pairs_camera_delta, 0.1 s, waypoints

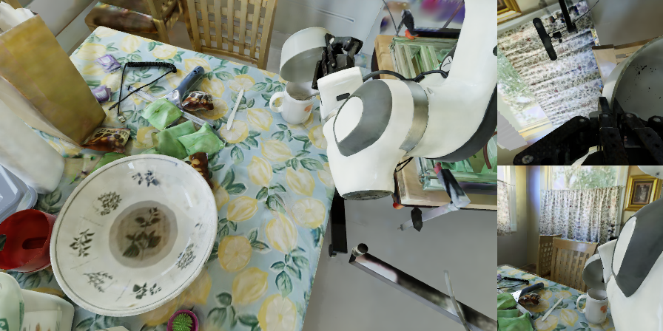R 167 -255 558, -1 -87 49, -35 46 82, 6. Camera 621, 1 -45 -89

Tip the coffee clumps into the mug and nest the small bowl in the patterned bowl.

position x=-5 y=-11 z=-1 rotation rx=-3.6 ry=-1.9 rz=-1.4 grip=-6
